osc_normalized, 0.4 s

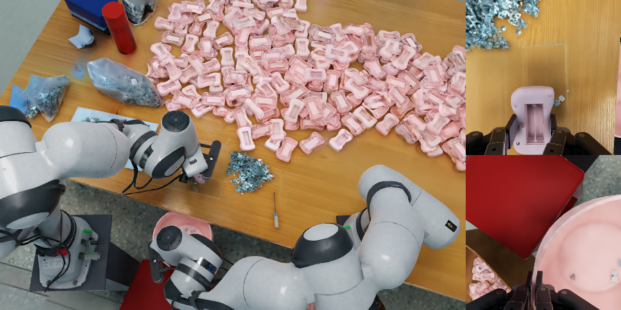R -82 102 -73, -7 -4 -100, 98 19 -8, 7. L 201 79 58, -2 -5 -100, -95 30 1, 43. Camera -264 -29 1292, 39 -2 -92, -2 -100 1

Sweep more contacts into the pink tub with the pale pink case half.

[-0.001, 0.003, -0.004, -0.003, 0.002, -0.005, 1.00, 0.274, -0.191, -0.041, 0.002, -0.004, -0.008, 0.28]
